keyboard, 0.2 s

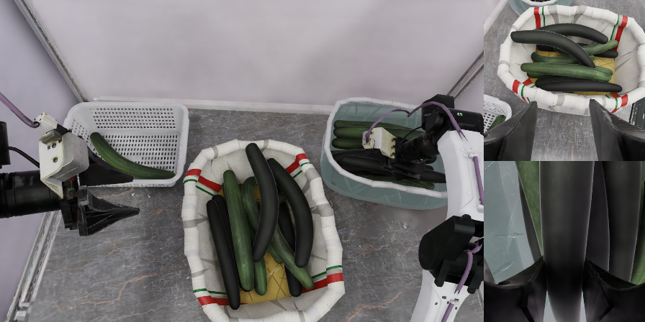R 410 773 404, -26 95 15, 23 -9 97, 32. L -170 474 208, 90 32 29, 32 -2 -95, 53. Camera 888, 1 87 49, 100 -1 0

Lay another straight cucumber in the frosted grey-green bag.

R> f15 s1 k1 x16
